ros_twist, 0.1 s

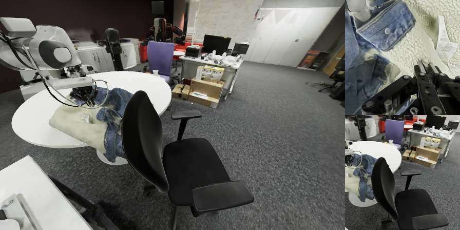R 468 246 151, 1 -1 -100, -80 60 -1, 10. Camera 239 -399 513, 68 36 -63, 49 -87 3

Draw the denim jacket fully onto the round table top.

twist: {linear: {x: 0.033, y: 0.050, z: 0.164}, angular: {x: 0.00, y: 0.00, z: 0.00}}
gripper: {position: 0.000}
